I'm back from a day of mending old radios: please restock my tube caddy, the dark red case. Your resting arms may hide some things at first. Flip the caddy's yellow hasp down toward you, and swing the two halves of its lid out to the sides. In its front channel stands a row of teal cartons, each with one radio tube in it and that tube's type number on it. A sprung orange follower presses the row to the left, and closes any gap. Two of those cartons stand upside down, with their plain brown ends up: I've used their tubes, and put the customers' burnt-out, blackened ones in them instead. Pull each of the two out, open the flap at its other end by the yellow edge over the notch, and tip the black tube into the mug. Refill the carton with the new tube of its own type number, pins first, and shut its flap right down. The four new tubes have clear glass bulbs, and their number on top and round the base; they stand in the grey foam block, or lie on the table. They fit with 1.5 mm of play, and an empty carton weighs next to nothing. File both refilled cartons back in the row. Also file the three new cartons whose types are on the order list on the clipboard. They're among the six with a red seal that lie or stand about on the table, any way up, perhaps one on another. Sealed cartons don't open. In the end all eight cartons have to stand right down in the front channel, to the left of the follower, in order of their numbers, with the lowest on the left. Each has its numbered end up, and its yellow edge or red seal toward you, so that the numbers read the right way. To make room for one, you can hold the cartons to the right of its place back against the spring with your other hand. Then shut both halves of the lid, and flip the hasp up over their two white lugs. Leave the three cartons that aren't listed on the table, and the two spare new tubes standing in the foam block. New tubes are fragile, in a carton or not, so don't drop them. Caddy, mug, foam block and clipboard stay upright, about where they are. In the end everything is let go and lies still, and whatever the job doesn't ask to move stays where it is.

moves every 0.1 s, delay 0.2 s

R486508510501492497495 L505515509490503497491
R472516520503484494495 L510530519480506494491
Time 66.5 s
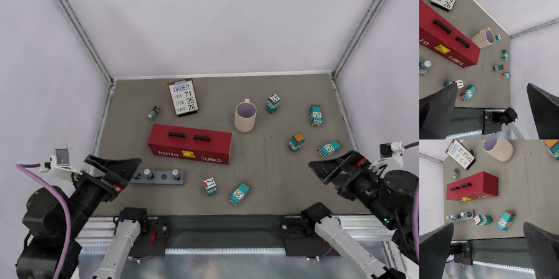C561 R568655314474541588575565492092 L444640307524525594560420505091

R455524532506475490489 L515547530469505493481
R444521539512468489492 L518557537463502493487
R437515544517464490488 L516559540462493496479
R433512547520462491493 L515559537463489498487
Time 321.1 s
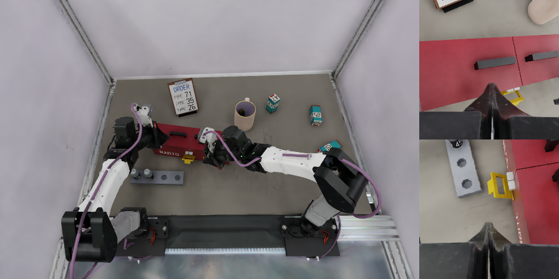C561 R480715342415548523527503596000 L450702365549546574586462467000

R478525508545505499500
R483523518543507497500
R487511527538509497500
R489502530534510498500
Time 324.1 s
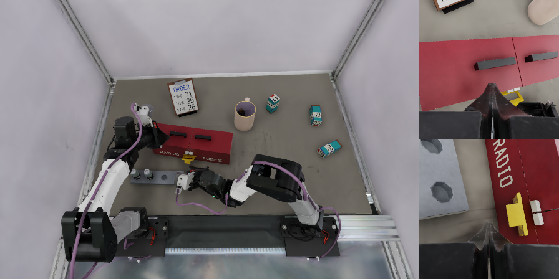C561 R464732348424527558526430567000 L450702365549546574586462467000

R497499505
R497492505499498499500
R497484505498496497500
R497477505497492493500
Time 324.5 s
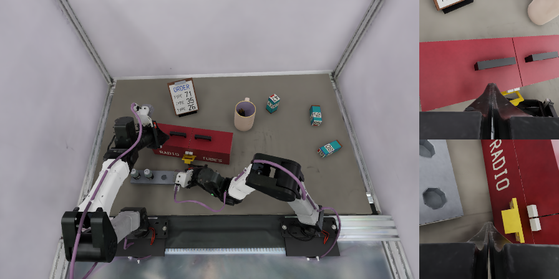C561 R463732350424528559526430567000 L450702365549546574586462467000

R497468505496488490500
R495459507495484489500
R496461507494482487500
R500472507494483486500
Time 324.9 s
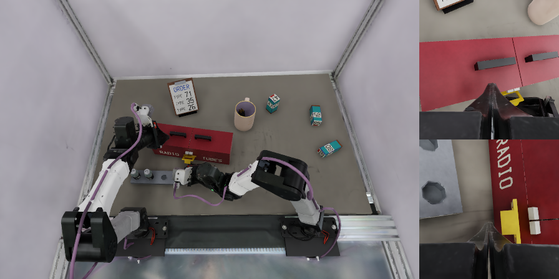C561 R463731351423537553516432572000 L450702365549546574586462467000

R503482508494485486500
R505489503496488490500
R504490501498492494500
R503488499500494498500
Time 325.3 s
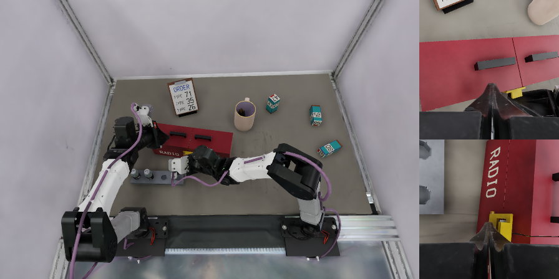C561 R462725354422549540500437577000 L450702365549546574586462467000

R500484499501496500500
R502469494502496502500
R507457489503497503500
R510448484503498503500
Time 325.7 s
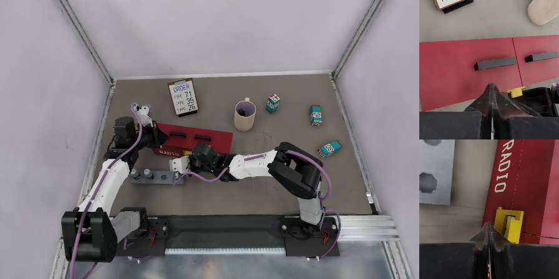C561 R464728353424555535493440580000 L450702365549546574586462467000

R512451481503498503500
R510470485
R509487491
R509505493500500496500
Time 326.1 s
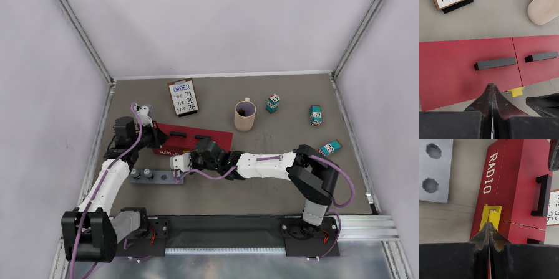C561 R465713349421550534495438578000 L450702365549546574586462467000

R508511494500501495500
R507510495500501496500
R506508495500500496500
R505507496
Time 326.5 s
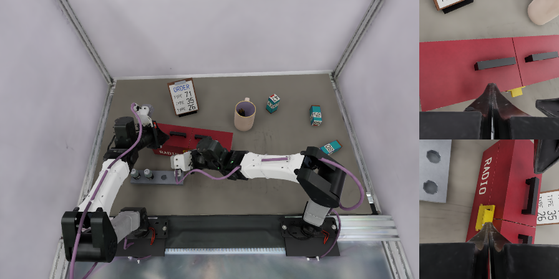C561 R466710349420550535495438578000 L450702365549546574586462467000

R503502498
hold
R500498500
R500497500
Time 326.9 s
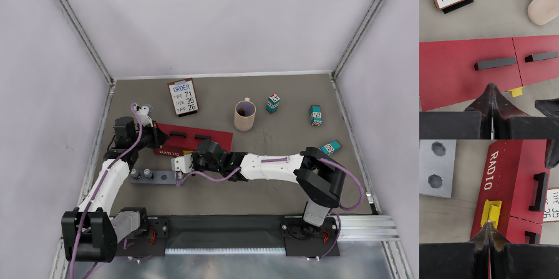C561 R468713348422553535493438578000 L450702365549546574586462467000

R500497500
R500497500
R499497500
R499498500
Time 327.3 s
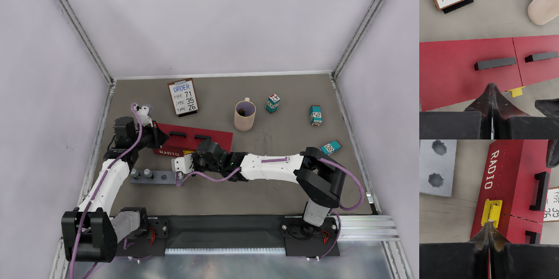C561 R468713347422553535493438578000 L450702365549546574586462467000

hold
hold
R504494497502500503523 L496493500500499500523
R508489494503500505523 L493486500501498500523
R511485492504500507540 L490479500502496500540
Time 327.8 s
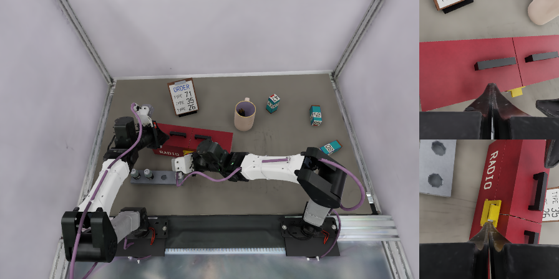C561 R468712347422553535493438578002 L450702365549546574586462467001

R509478493505500509525 L488470501503495500525
R508476495506500509540 L487464502505495500540
R509478495506500509526 L486464502505495500527
R509480495505500509540 L486468501503495500540
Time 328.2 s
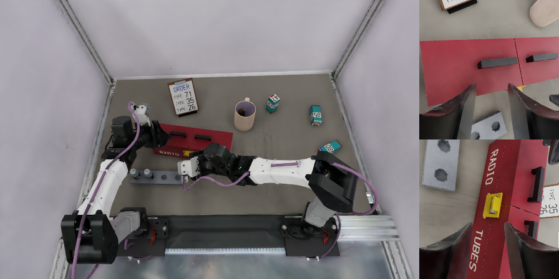C561 R473709344420549535495436577048 L448699365547546576587462469047

R509481495505500509525 L487470499502495500525
R504486498504501507517 L491477498501497500517
R500490500503501505500 L495483498
R497494502502501503500 L497490498
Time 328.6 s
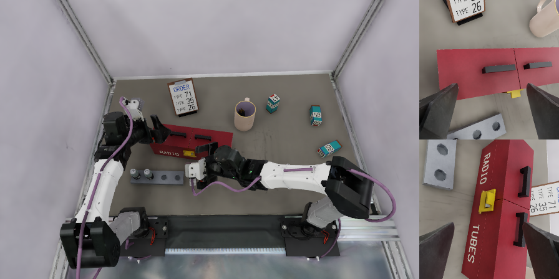C561 R477704342417542537499433574091 L444691366543543579589463472090

R497498502 L498492498
R498499502 L498490499
R498499502 L498490499
R498500502 L498490500
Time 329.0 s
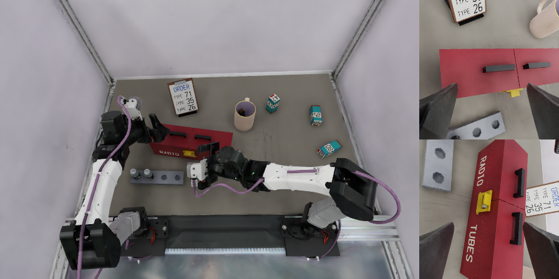C561 R477702341416539537501431573092 L443691365542544579589463473091

R498501502 L499493500
R499502501 L500496500
R500504501
R500505500
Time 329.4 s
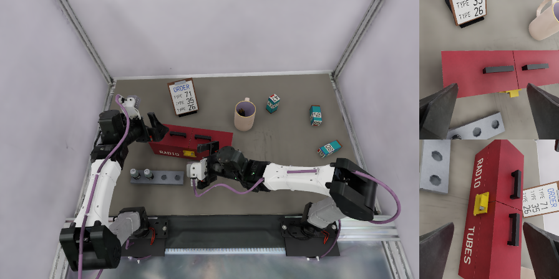C561 R476700342415537538502431572092 L443688365542543580589463473091

R500505500
R500505500
R500504500
R500503500
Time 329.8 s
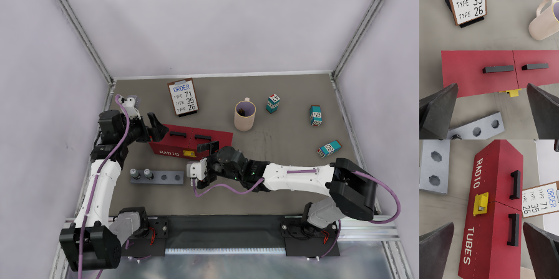C561 R476700342415537538502431572092 L443688365542543580589463473091

hold
hold
hold
hold
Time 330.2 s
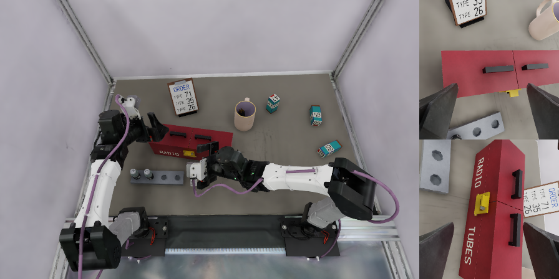C561 R476701342416537538502431572092 L443688365542543580589463473091

hold
hold
hold
hold
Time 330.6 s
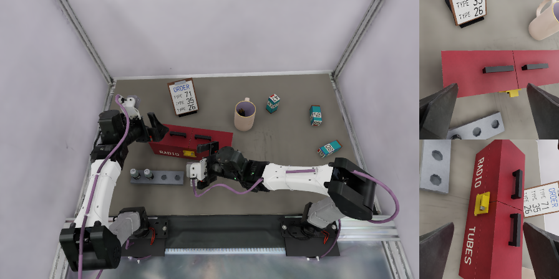C561 R476701342416538538502431572092 L443688365542543580589463473091

hold
hold
hold
hold
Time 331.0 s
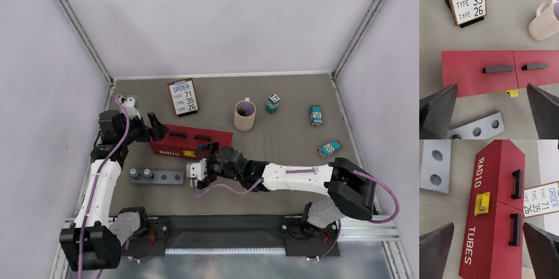C561 R476701342416538538502431572092 L443688365542543580589463473091

hold
hold
hold
hold
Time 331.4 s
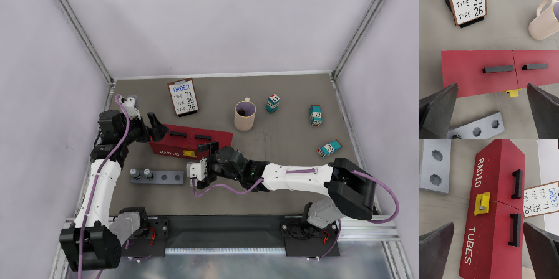C561 R476701342416538538502431572092 L443688365542543580589463473091

done
